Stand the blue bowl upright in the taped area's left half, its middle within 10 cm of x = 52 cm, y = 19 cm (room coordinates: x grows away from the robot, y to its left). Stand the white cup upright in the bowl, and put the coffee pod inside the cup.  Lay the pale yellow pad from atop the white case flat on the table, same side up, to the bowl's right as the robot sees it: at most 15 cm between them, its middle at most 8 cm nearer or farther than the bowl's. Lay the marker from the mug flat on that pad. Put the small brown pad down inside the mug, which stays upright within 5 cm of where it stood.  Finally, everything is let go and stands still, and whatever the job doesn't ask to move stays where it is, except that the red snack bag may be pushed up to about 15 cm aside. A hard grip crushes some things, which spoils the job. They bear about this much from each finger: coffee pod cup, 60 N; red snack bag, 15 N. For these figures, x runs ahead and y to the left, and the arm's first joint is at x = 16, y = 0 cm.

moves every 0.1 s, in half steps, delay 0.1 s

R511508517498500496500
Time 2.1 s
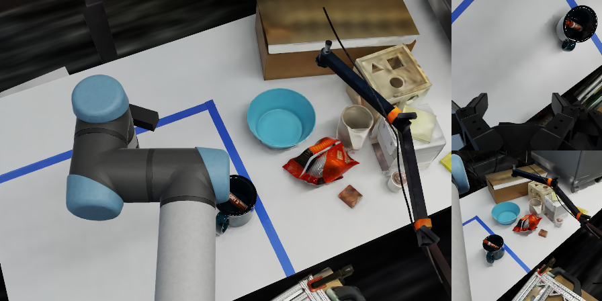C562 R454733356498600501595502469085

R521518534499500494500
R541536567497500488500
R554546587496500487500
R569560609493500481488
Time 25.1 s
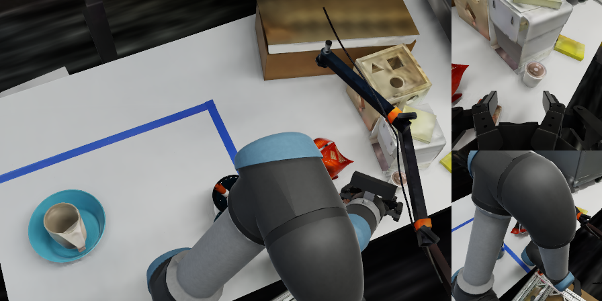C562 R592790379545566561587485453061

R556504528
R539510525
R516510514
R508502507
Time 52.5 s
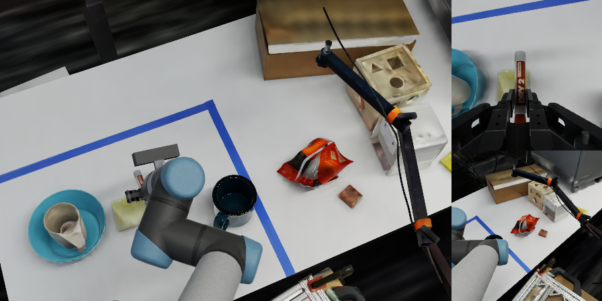C562 R453781372464589529586520547016

R449532491532438484490
R461542492524450486490
R469550495520462490490
R483562497511480495490
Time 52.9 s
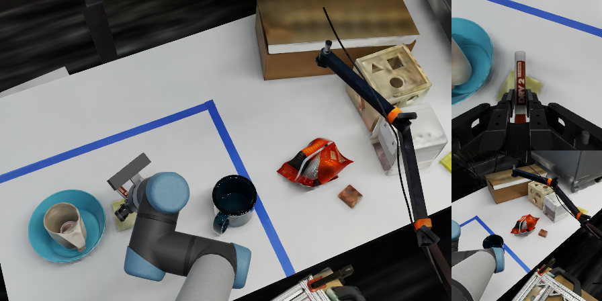C562 R445789371462587531567503574016

R490568498505490497490
R497562499
R499552498
R500536500
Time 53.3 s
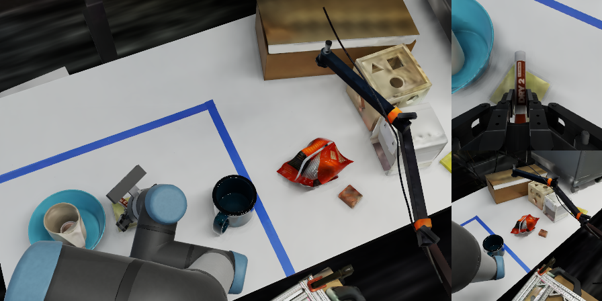C562 R444800370461587532563500577016

R500530500
R500514500
R500506500
R500500500500500500520
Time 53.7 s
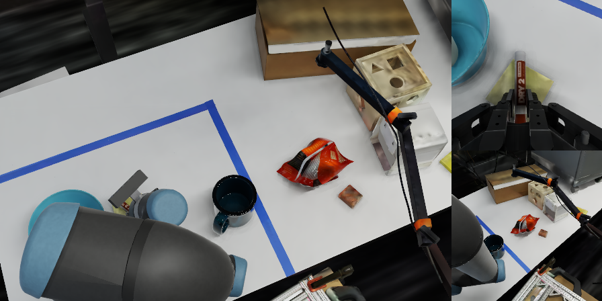C562 R444803370461587531563500577016

R500500500500500500520
R501500502500500500520
R501498502500500500511
hold
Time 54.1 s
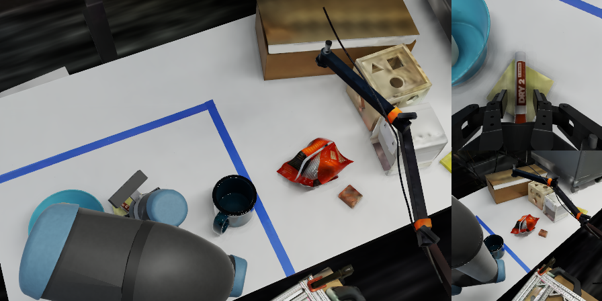C562 R444803370461587531563500577036

hold
hold
hold
R501478502
R500456500
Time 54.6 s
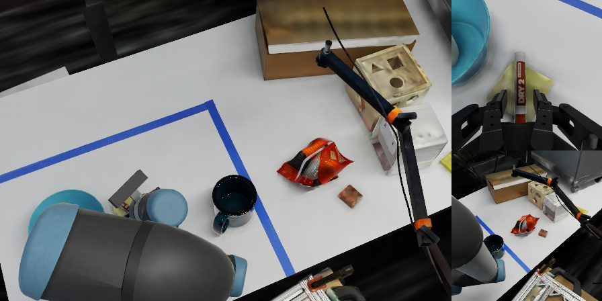C562 R444803370461587531563501577036

R511434504502504499500
R520430504501508497500
R554434509500518496500
R579442511498526492500
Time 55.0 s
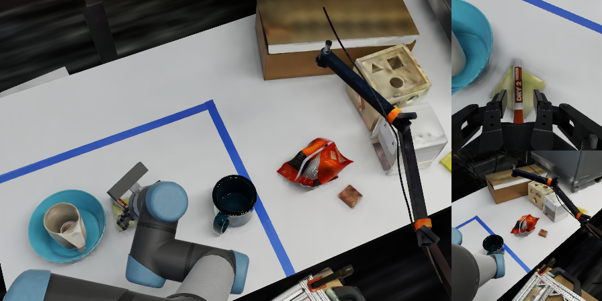C562 R448791371464587533567500574036

R619450515499538489508
R635454517501546488508
R653462517502552490513
R654466514505552491506
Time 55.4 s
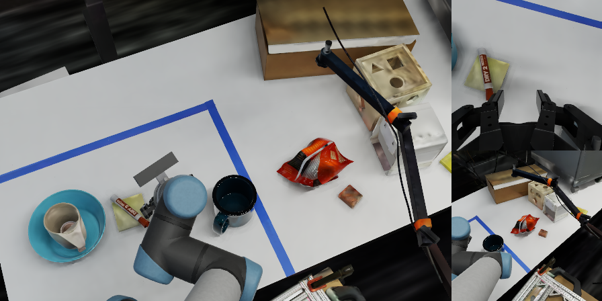C562 R471783373480589540584495554045

R657474512505552493511
R658480510508552494506
R658488505510552497511
R657490503513550498506
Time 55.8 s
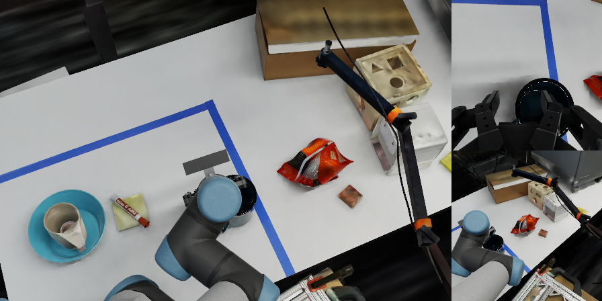C562 R501778376498587548597489523057

R656498500515550499511
R656504495516550501506
R655514489519548502509
R654522487521546503500
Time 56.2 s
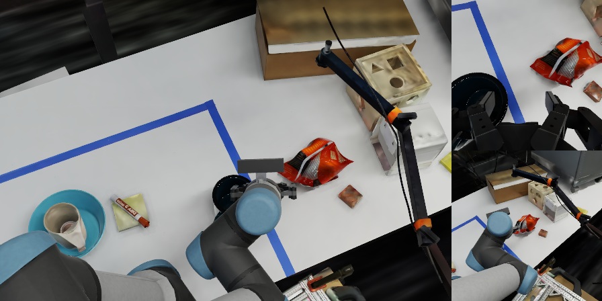C562 R530778375515582556599489490068

R650534487523544502500
R646540484526544503500
R629544486524538504500
R616542488522532505500
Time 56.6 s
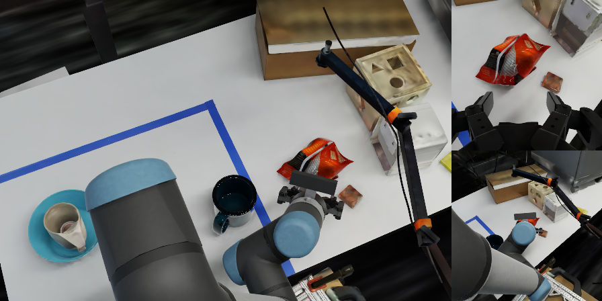C562 R557784373530573562592494462071

R589542496518522505500
R574542502515518504500
R543538510508510503500
R528532513504506500500
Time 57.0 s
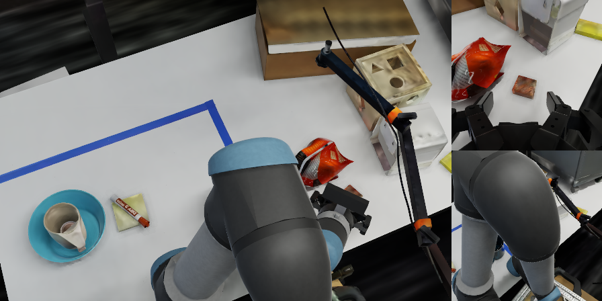C562 R571792373536567565587500451071

R509518509
R504508503
hold
hold
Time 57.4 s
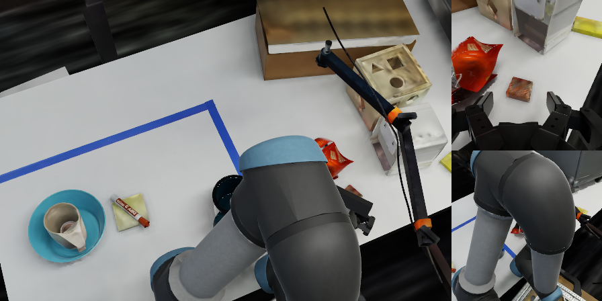C562 R573794374537567565587500450071

R502514508
R506528517500502500500
R512542525
R513546527501504502500
R512544525
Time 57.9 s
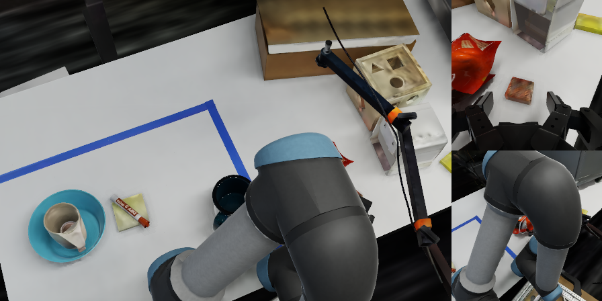C562 R574799377538567564586500450071

R511538522
R510528515
R506522513
R504512507
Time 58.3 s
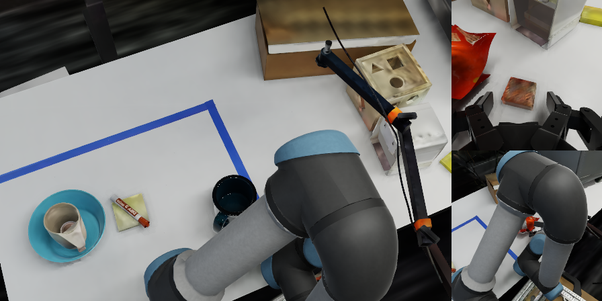C562 R576806381538567564586501449071

R502506504
R500500500500500500460
R500500500500500500460
R500498500500500500460
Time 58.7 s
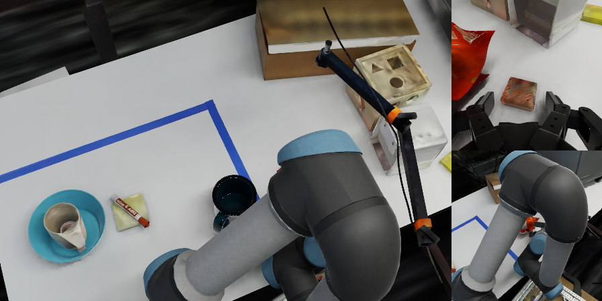C562 R576806381538567564586501449061

R500498500500500500460
R500498500500500500460
R500500500500500500460
R500500500500500500460
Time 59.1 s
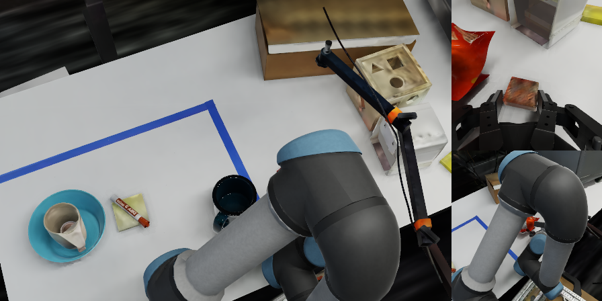C562 R576806381538567564586501449046

hold
R500480500
R500460500
R490430494494500501490
R482418486490502503490
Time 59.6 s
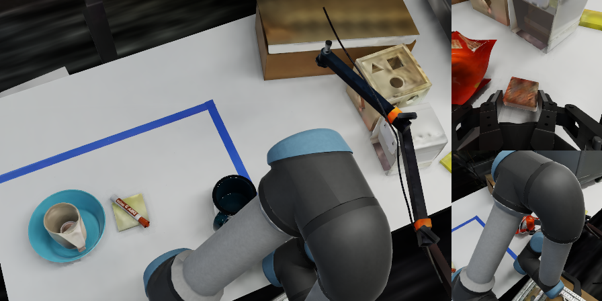C562 R576800381538567564586501449046

R456406473480502505490
R438408464474504510490
R407414465465502515490
R391424473462502518490
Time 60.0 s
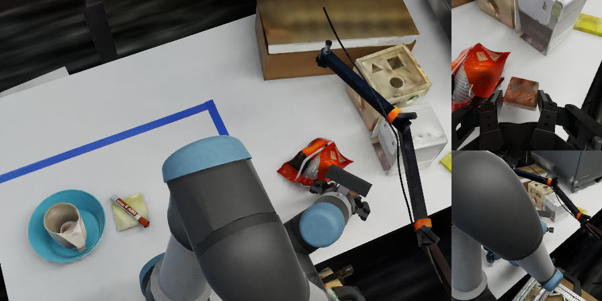C562 R566784375534579551585498447046

R370438490460500522490
R363446498460500524490
R356454506461500526490
R355456504463500525490
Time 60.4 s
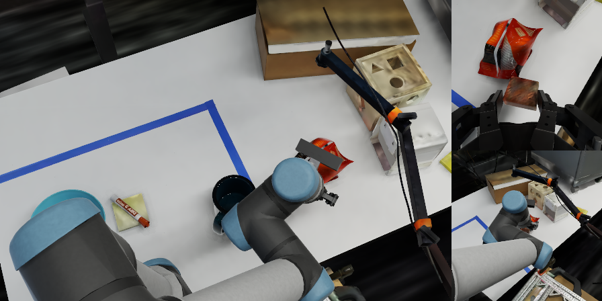C562 R544775374523592532585497448046

R360462506467500523490
R368468504470498521490
R389480505474500519490
R403488503477500518490
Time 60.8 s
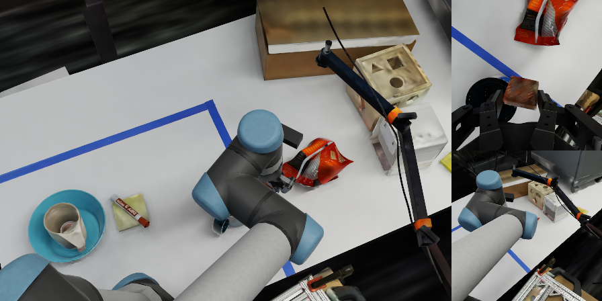C562 R516768374506599509586499449046

R430510503484500512490
R445526502488498508490
R472536502493500504490
R485534501
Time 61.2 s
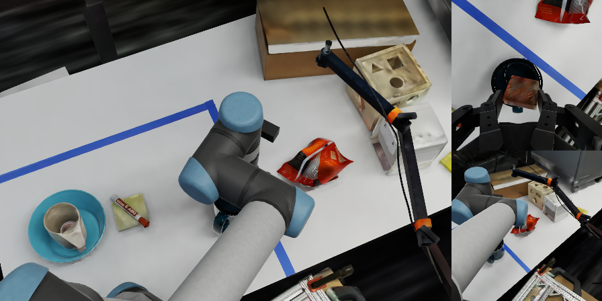C562 R506771375500600501586500449046

R497522499
R497512499
hold
hold
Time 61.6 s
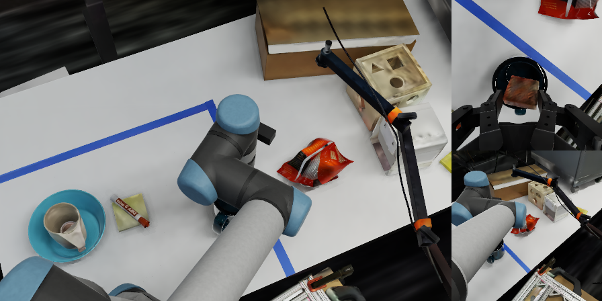C562 R506773375500600500586500449046

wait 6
R498518501
R498534501
R498552501
R500556500
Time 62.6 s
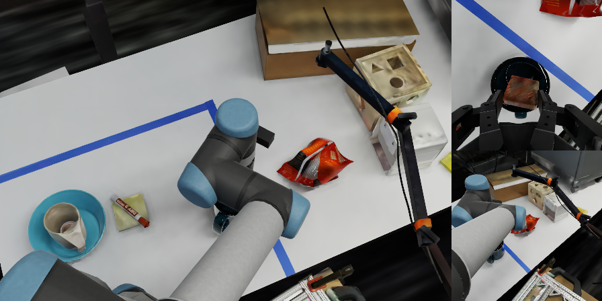C562 R505779375500600500586500449046

R500550500
R500540500
R500526500
R500522500
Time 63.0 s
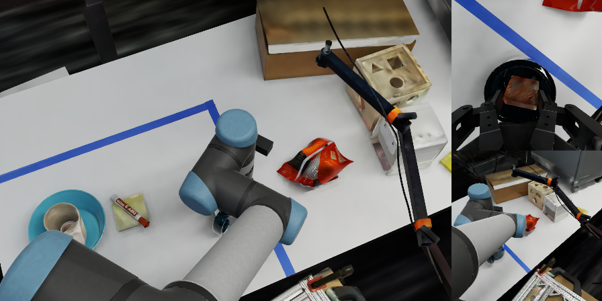C562 R505787375500600500586500449046

R500512500
R500506500
R500498500500500500514
R500494500500500500505
